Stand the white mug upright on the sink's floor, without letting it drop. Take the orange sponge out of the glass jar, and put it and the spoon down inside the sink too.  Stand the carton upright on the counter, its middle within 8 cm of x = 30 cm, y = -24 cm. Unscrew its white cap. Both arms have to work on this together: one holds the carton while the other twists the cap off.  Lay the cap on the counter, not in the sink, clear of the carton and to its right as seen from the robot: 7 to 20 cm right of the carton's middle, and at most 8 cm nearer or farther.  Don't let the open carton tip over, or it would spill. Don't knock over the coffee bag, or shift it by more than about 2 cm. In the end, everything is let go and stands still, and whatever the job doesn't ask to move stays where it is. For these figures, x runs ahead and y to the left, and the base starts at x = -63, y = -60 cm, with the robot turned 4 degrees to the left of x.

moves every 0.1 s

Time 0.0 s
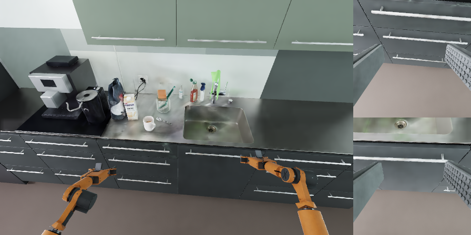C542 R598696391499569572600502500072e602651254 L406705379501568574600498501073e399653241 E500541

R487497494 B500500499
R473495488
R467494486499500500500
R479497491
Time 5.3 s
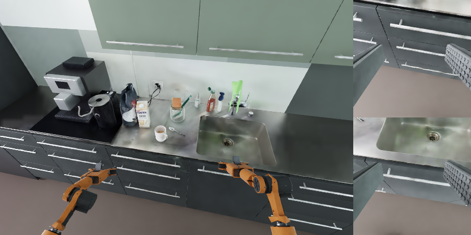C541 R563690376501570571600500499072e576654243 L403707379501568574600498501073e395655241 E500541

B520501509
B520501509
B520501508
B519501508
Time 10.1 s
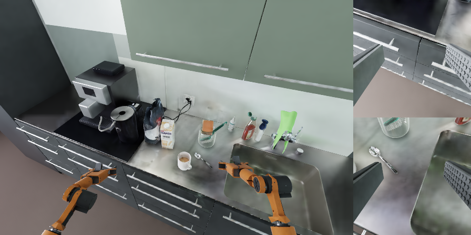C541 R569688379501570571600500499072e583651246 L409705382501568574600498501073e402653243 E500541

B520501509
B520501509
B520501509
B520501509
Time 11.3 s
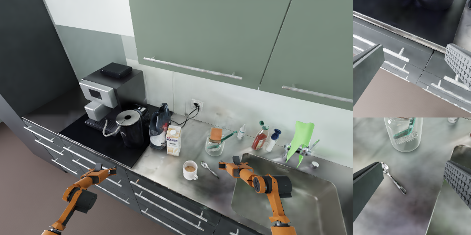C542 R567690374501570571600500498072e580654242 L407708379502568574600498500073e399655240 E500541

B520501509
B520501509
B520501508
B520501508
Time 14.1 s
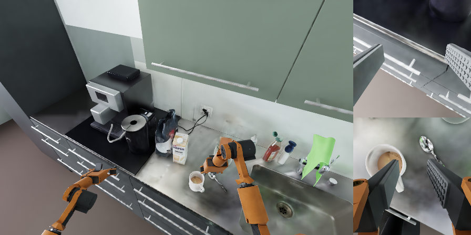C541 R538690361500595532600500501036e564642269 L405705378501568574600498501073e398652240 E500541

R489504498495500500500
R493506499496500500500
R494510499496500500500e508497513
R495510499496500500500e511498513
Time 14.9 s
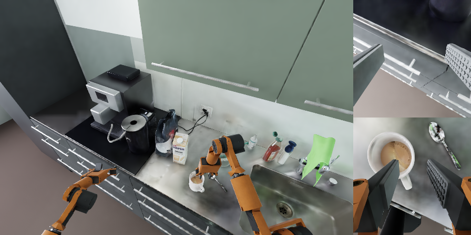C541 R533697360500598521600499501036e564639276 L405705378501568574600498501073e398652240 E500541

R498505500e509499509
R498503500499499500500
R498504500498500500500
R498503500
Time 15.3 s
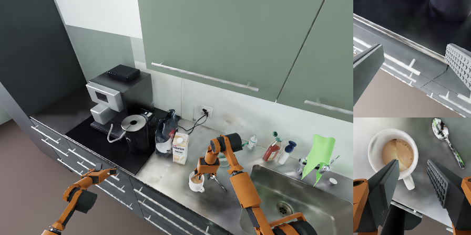C541 R532699360500598518600500502036e566638279 L405705378501568574600497501073e398652240 E500541

hold
Re506500503
Re506500503
hold
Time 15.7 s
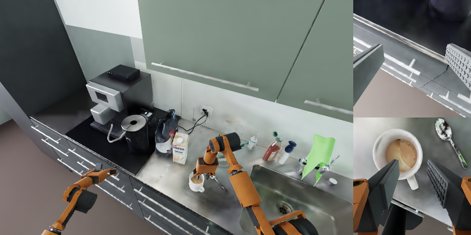C541 R531698360499598518600501502036e566638280 L405705378501568574600497501073e398652240 E500541

hold
hold
hold
R504507503
R508513507
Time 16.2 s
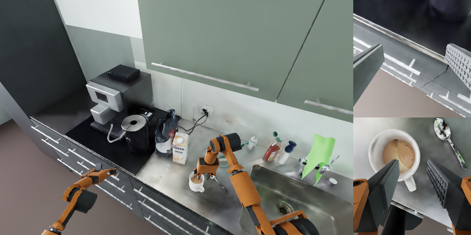C541 R532700360499598517600500501036e567638280 L405705378501568574600497501073e398652240 E500541

R508515507
R505513505
R503511504
R501506502e508500504
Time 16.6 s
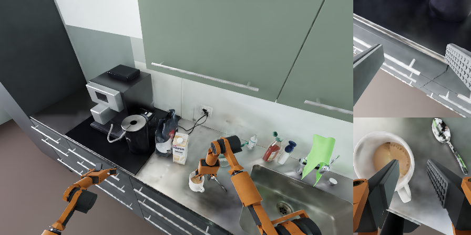C541 R534706363500598517600500502036e569638280 L405705378501568574600497501073e398652240 E500541

R500505501e508500504
R501506502
R501506502
R501505501
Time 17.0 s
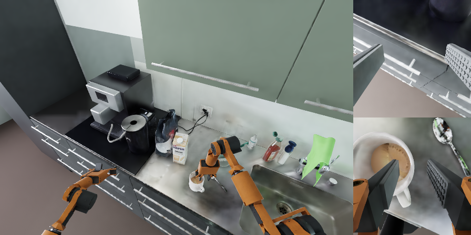C541 R534708363499598517600500502036e571638281 L405705378501568574600497501073e398652240 E500541

R501505501
R500505501
R500505501
R500503501
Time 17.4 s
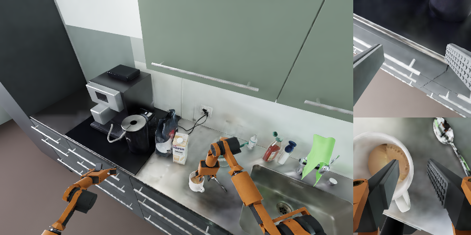C541 R534710364499598517600500502036e571638281 L405705378501568574600497501073e398652240 E500541

R500501501500500500464e506500503
R500500500500500500464e506500503
R501500500500500500476
R501500500500500500494
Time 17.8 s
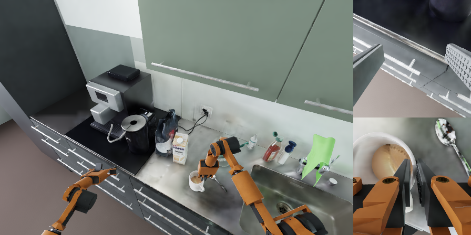C541 R533709364499598518600501502007e572638283 L405705378501568574600497501073e398652240 E500541

R501500500500500500494
R500500500500500500494
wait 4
R500486500
R500472500
R514465494
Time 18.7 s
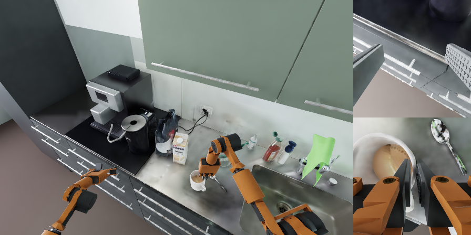C541 R535703363499599517600501502007e573638283 L405705378501568574600497501073e398652239 E500541

R528463486
R533476483
R531490483
R531494483
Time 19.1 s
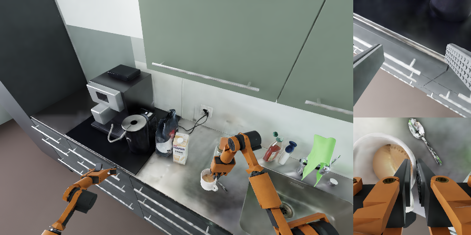C541 R548693357500598518600500502007e581641279 L405705378501568574600498501073e398652240 E500541

R521496489
R521497489
R528498485500500501495
R529498482
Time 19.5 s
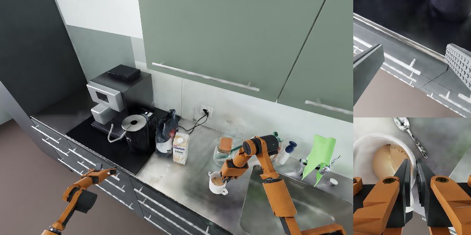C541 R558692351499598518600501502007e589644274 L405705378501568574600498501073e398652240 E500541

R521499488
R521500489
R528501486
R532501483500500501495
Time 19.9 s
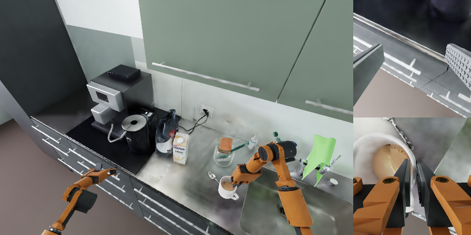C541 R569692346498598518600501502007e597646269 L405705378501568574600498501073e398652240 E500541

R521501488
R521503489
R527505484
R532505484
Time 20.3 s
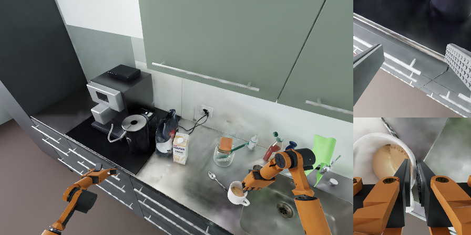C541 R578693341498598518600502502007e604648263 L405705378501568574600498501073e398652240 E500541

R521504489
R520506490500500501495
R528510488
R531510487
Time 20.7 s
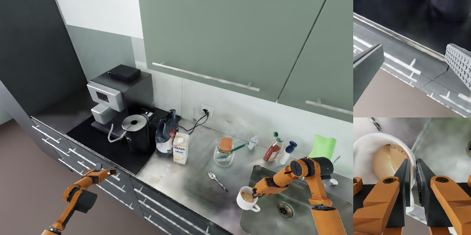C541 R590696335497598518600503502007e612648254 L405705378501568574600498501073e398652240 E500541

R521507490
R520510492
R525516491500500501495
R528518491
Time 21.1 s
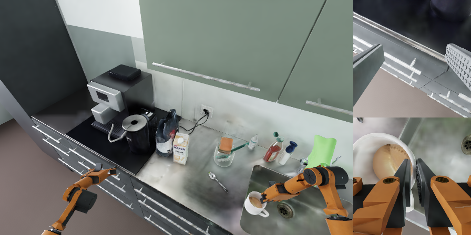C541 R600702331496598518600504503007e618648247 L405705378501568574600498501073e398652240 E500541

R520512493
R516515497
R521523498500500501495
R523527497
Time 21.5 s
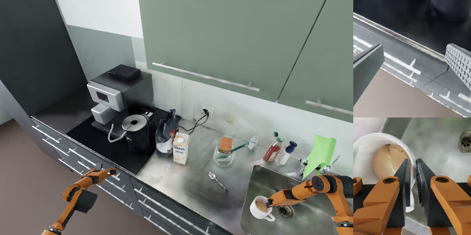C541 R608710330495598518600505503007e623647241 L405705378501568574600498501073e398652240 E500541

R516518498
R511520501
R512528504
R513532505500501501495
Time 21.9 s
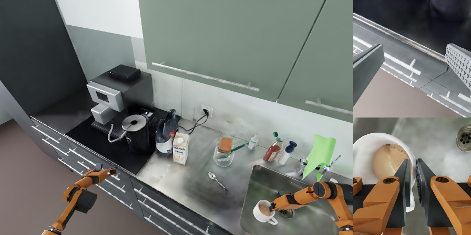C541 R614720330495598517600505502007e624646239 L405705378501568574600498501073e398652240 E500541

R508520503
R505521505
R505529508
R505532510
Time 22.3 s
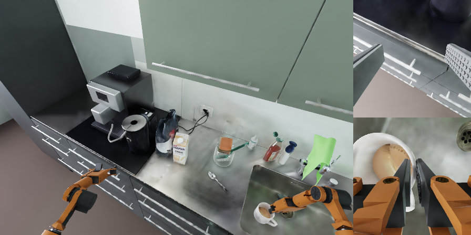C541 R619732332495598517600505501007e623646241 L405705378501568574600498501073e398652240 E500541

R503521507500500501495
R501522507
R500527508
R499526508
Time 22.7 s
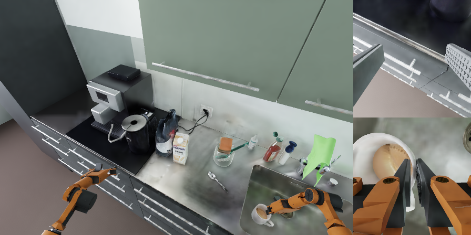C541 R619743334494598516600506501007e621647244 L405705378501568574600498501073e398652240 E500541

R499521507
R499512505
R499510502
R500511501
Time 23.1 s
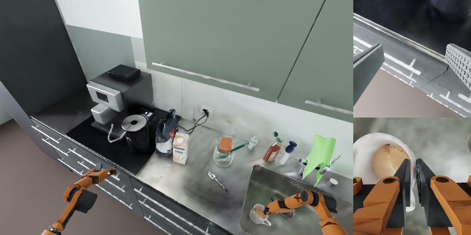C541 R619749336494598517600506501007e620647247 L405705378501568574600498501073e398652240 E500541

R500511501
R499508501
R499506501
R499505500
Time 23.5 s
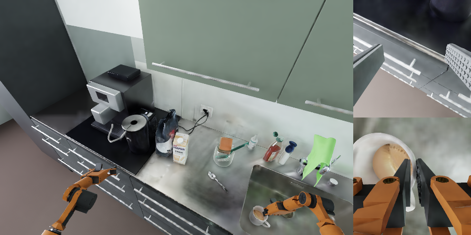C541 R619752336494598517600506501007e619647248 L405705378501568574600498501073e398652240 E500541

R499505500
R499505501
R499505501
R499504501
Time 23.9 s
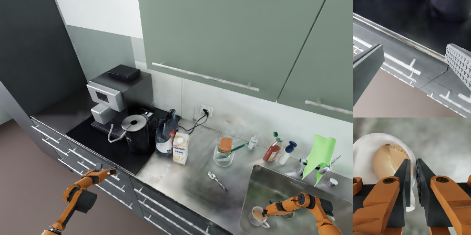C541 R619754336494598517600506501007e619647249 L405705378501568574600498501073e398652240 E500541

hold
hold
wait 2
R500501501
R500503500
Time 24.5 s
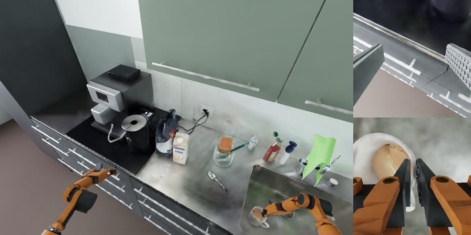C541 R619755336494598517600506501007e618647249 L405705378501568574600498501073e398652240 E500541

R500504500
R500504500
R500500500
R500500500
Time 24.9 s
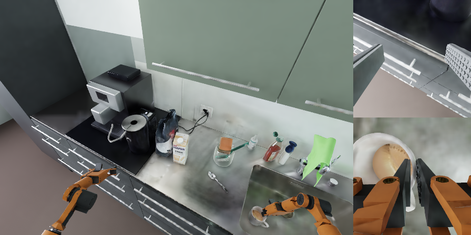C541 R619756336494598517600506502007e618647250 L405705378501568574600498501073e398652240 E500541

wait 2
R500500500500500500527
R500500500500500500527
R500501500500500500523
R500500500500500500506
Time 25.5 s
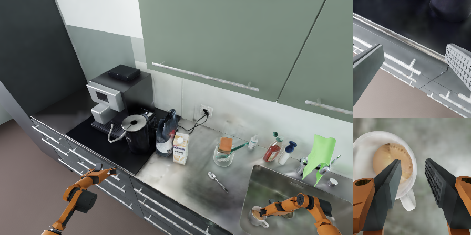C541 R619756337494598517600506502031e618647249 L405705378501568574600498501073e398652240 E500541

hold
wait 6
R501482497
R503465494
R495456497501500500500
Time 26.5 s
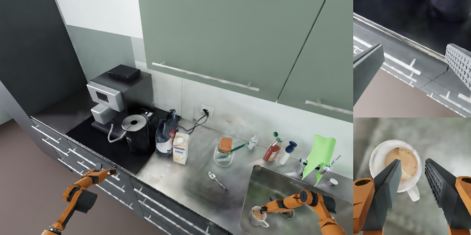C541 R618745337493598518600507502031e620647246 L405705378501568574600498501073e398652240 E500541

R488452501502500500500
R479454506504501500540
R474457510505501500540
R470459513505501500531
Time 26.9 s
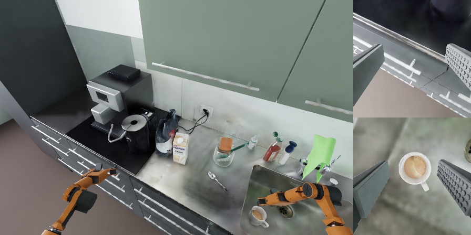C541 R609726340494597524600506500064e619648243 L405705378501568574600498501073e398652240 E500541

R468460515505501500513
R466463518505501499500
R466464520505501499500
R465465523505501500500
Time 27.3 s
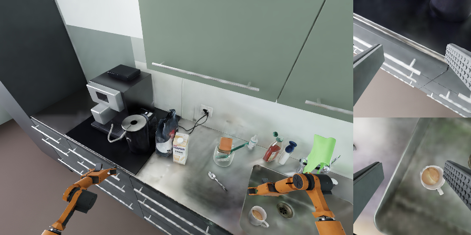C541 R596711347495595531600506498071e612649247 L405705378501568574600498501073e398652240 E500541

R465466525506501500500
R465467528506501500500
R467468529505501500500
R468469532505501500500
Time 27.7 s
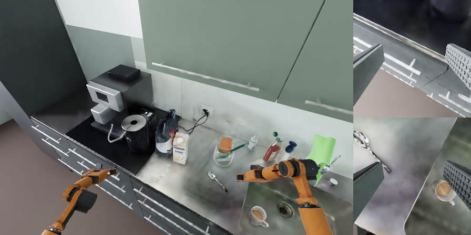C541 R582697358496592538600506497071e604649257 L405705378501568574600498501073e398652240 E500541

R469470535505501500500
R475475533505501500500
R481480529504501500500
R484483527504501500500
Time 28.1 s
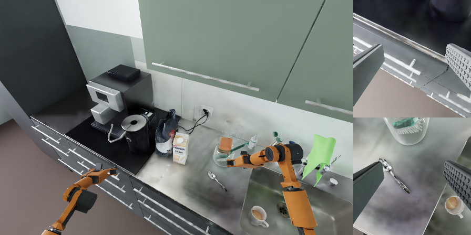C541 R573688370496590543600506496071e597647267 L405705378501568574600498501073e398652240 E500541

R491490516
R492490519502500501500
R491488527503501500500
R490485532504501500500
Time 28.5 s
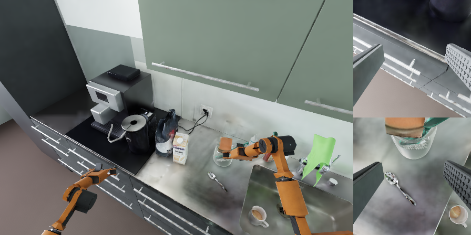C541 R568683381497588547600507495071e593644275 L405705378501568574600498501073e398652240 E500541

R494491519
R498493520502501500500
R499492529503501500500
R498491531503501500500
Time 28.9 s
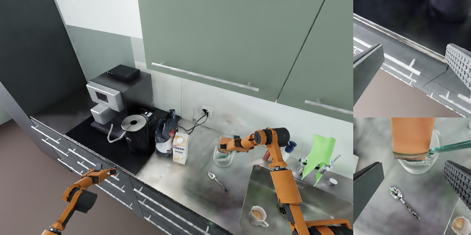C541 R567680391497586551600507494071e591640281 L405705378501568574600498501073e398652240 E500541

R499493521
R501497517
R504500517502500500500
R504500516e497496506
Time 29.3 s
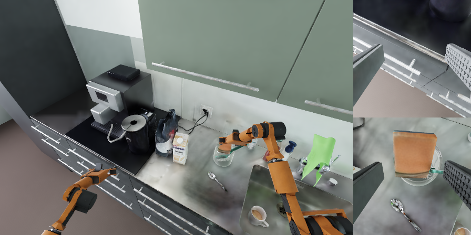C541 R568678399497585553600507494071e590637286 L405705378501568574600497501073e398652240 E500541

R503501512
R502500510
R502500509501501500500
R501500507
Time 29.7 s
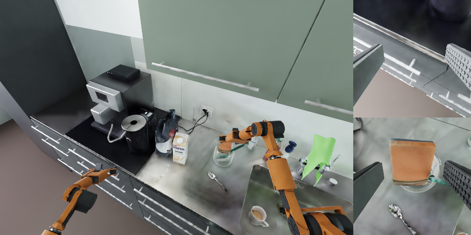C541 R569679403498585553600507494071e589636288 L405705378501568574600497501073e398652240 E500541

R501500505
R501500505
R501500505
R502500505
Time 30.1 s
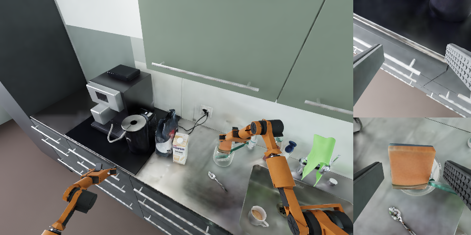C541 R569679405498584553600507493071e589635290 L405705378501568574600497501073e398652240 E500541

R501500504
R501500502
hold
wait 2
R499504505501502500500
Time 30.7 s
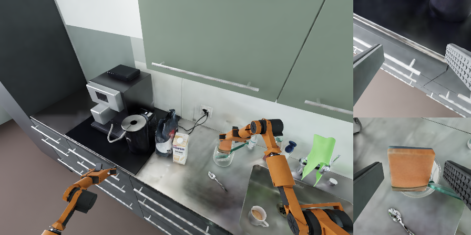C541 R569679405498584554600507493071e589635290 L405705378501568574600497501073e398652240 E500541

R498509509501504500500
R498511508501504500500
R499509507501503500500
R500508505500503500500
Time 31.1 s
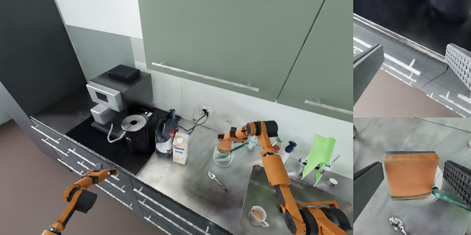C541 R569684409501584555599507487071e587634291 L405705378501568574600497501073e398652240 E500541

R500504503
R500503503
R500504503
R500505503
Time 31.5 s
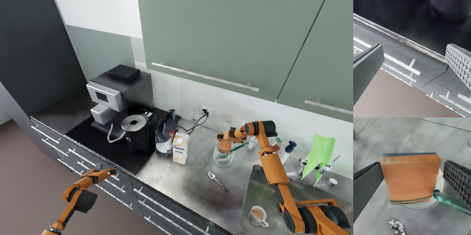C541 R569685410502584555599507486071e587634292 L405705378501568574600497501073e398652240 E500541

R500505503
R500504503
R500504502
R500502501
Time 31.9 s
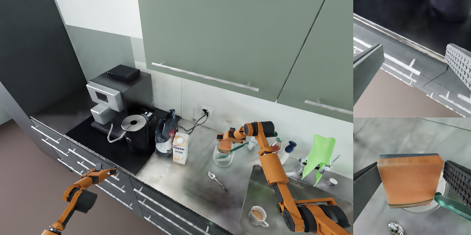C541 R569687411502584555599507486071e587633292 L405705378501568574600497501073e398652240 E500541

R499501500500500500477
R500500500500500500477
R500500500500500500483
R500500500500500500490
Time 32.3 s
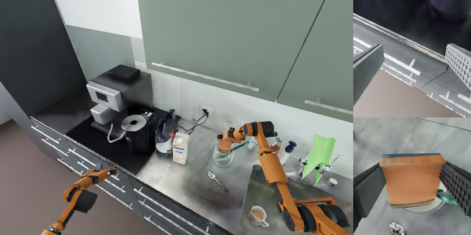C541 R569687412501583555599508486060e586633292 L405705378501568574600497501073e398652240 E500541

R500500500500500500490
R500500500500500500490
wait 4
R500499500500500500508
hold
